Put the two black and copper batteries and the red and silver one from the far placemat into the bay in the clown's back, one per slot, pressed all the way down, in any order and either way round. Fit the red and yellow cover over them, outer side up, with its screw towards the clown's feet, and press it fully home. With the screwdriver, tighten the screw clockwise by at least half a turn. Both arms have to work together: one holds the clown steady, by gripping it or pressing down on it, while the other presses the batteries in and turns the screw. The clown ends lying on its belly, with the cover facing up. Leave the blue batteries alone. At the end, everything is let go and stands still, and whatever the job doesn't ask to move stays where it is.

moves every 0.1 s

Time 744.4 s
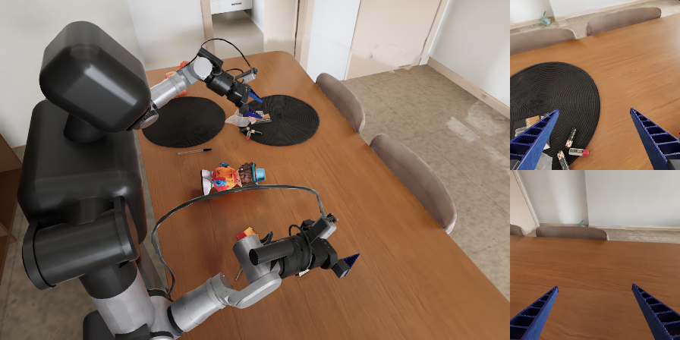C546 R558690370583528548549501413104e441683312 L502688516582557497497500400103e395658478

R489502511504498506461 L492510508499494505460
R478504521507496512461 L485520515498489510460
R483501518506496509475e506497488 L488516510499492508460
R483500518506496508494e509496483 L488515510499492508463
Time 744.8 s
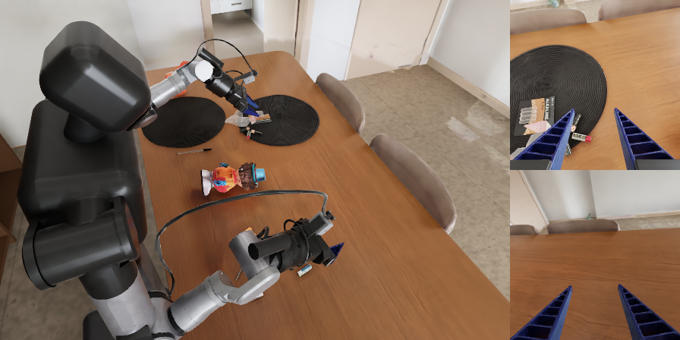C546 R551691376577535553552515416066e442683310 L498694521576565506510497401051e395657479

R477503522507495511500 L483520515498489511475
R482502519505496509500 L488516510498492508490
R484501518506496509500e509496490 L489515510498492508500
R477502524508495512500e511495488 L484520515498489510500
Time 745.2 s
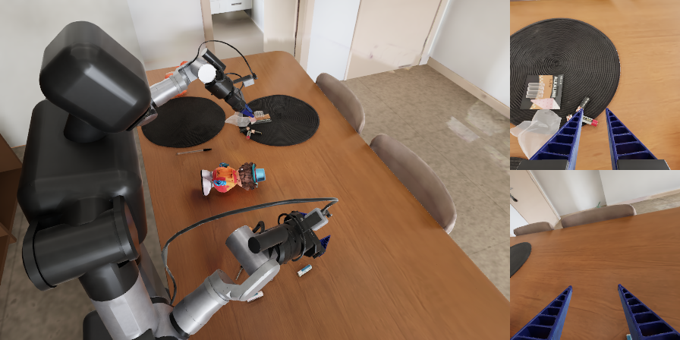C546 R543693384568541561553531421065e444682307 L492701526565575514524496403034e396656480

R483502517504496508500 L488515511499492507500
R483502518505496508500 L489515511498492508500
R477503523508496512500 L485519515498488511500
R482502518506497509500e508497493 L488514511499491508500
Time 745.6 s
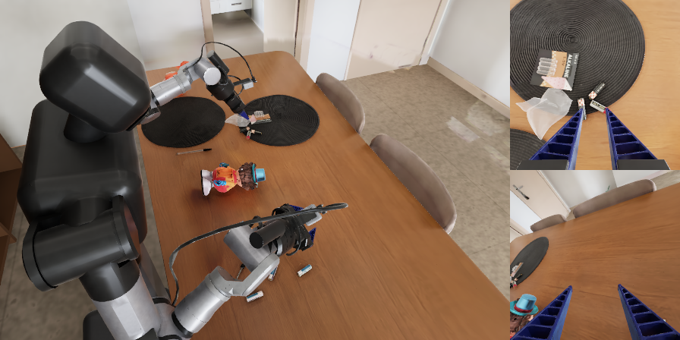C546 R535694391558544568551545427065e446681307 L486708532553583520538498408034e399654480

R482502518506496509500e510495490 L488516510498492508500
R477504522507495512500 L484520516497488510500
R483503517505496509500 L488515511498491508500
R483503518506496509500 L496505503499497503500
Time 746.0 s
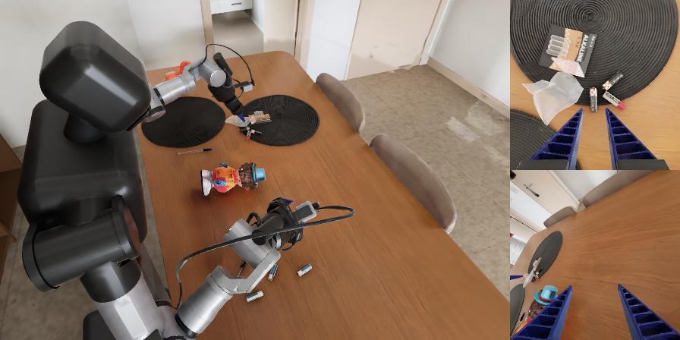C546 R527695398548546575548558434065e448681305 L481714536541588523549500413034e403653481

R477504523508495512500
R483504517505497509500e507497496
R483503517505497510500e508497495
R477504522507495512500
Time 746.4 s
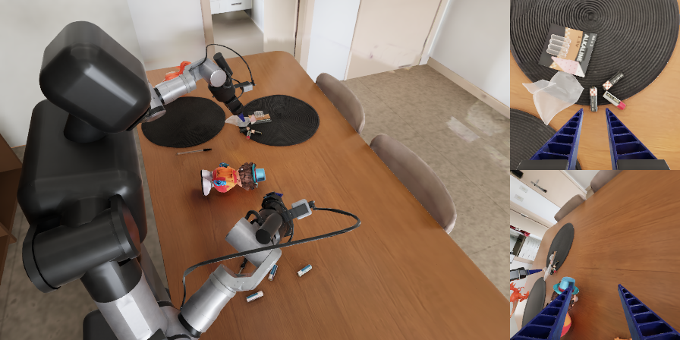C546 R518696406536545582541571443065e450680306 L481714536541588523549500413034e403652481

R482504517505496509500
R483504517505497509500
R477503523508496513500
R482503518506496510500e506498498
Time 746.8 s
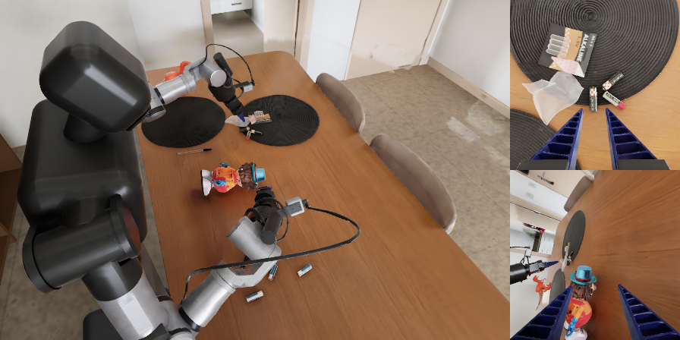C546 R510698414525542587532581452065e450681309 L481714536541588523549500413034e403652481

R484504517506496509500e508497496
R478505521507495512500
R482505516505497509500
R486505519505497508500
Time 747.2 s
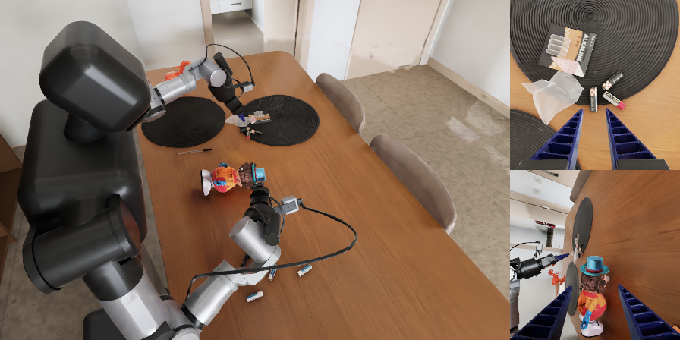C546 R503699421514537592523589460065e451680309 L481714536541588523549500413034e403652481

R484507523506496510500e507499507
R487507519504497508500e509497503
R495510514501499503500
R499511514
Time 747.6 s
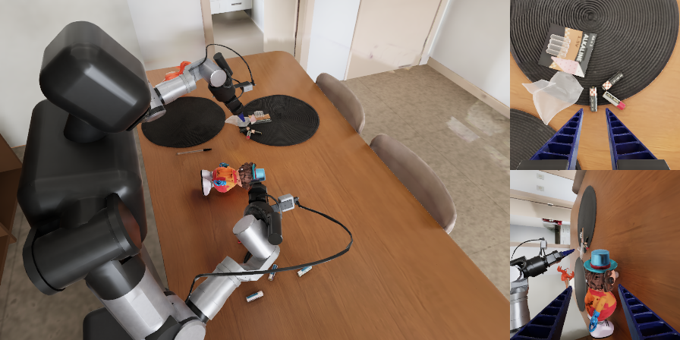C546 R499702428509534594516592465065e454680312 L481714536541588523549500413034e403652481

R499510514
R500508512e510496502
R500506510e512495499
R500506507
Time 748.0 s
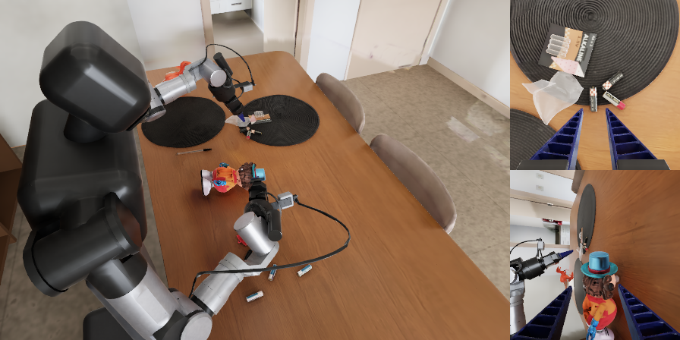C546 R499705432509534594516592465065e456679314 L481714536541588523549500413034e403652481

R499505506
R500504507
R500504507e508497501
R499504507e510496499
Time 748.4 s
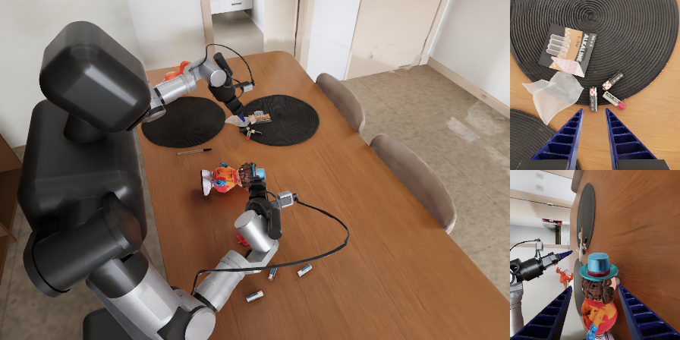C546 R499707435509534594516592465065e458679315 L481714536541588523549500413034e403652481

R499504503
R499501501
hold
hold
hold
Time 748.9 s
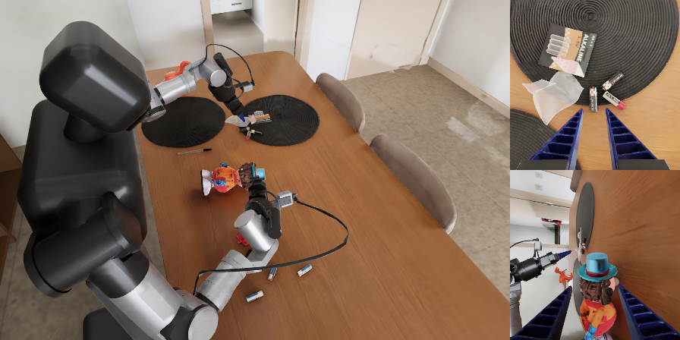C546 R499707435509534594516592465065e459678316 L481714536541588523549500413034e404652480

R502506509500501500500 L505511504500500500489
R503512518500502500500 L510521508500499500489
R502513524 L511528507500498500493
R503511525 L511527507
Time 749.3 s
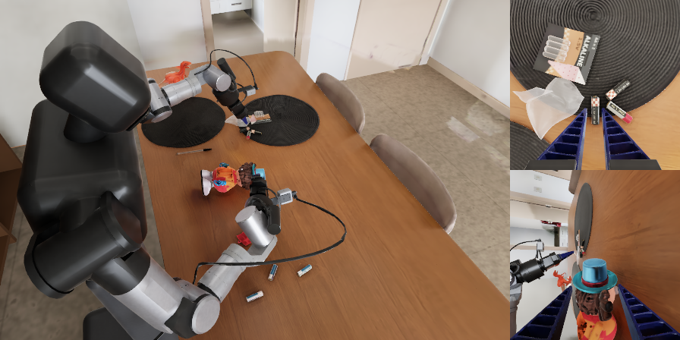C546 R500711442510534594516592465065e460678321 L485722539541588524551500414023e410652479

R502506516e513494509 L506517503
R501505513e514493506 L502515500
R502508513 L501517500
R500506515 L500520498
